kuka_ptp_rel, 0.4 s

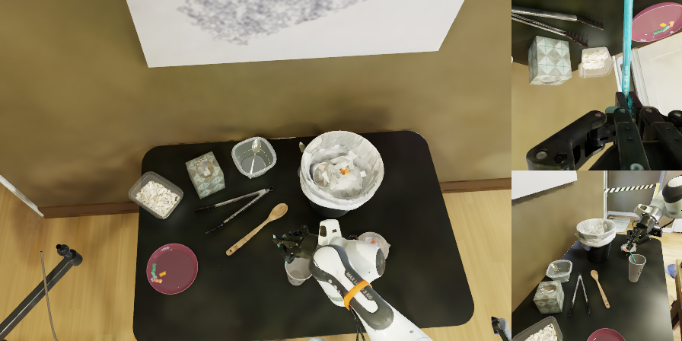R joints -132 51 105 -164 13 152 -89, 410 31 297, 36 74 -57, -85 52 13, 7. Camera -23 97 1602, 46 0 -89, 0 -100 0

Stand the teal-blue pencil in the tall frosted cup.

PTP_REL {A1 -2.52, A2 1.64, A3 -0.32, A4 -2.06, A5 -1.21, A6 -1.70, A7 -1.46}
GRIP(0.4)
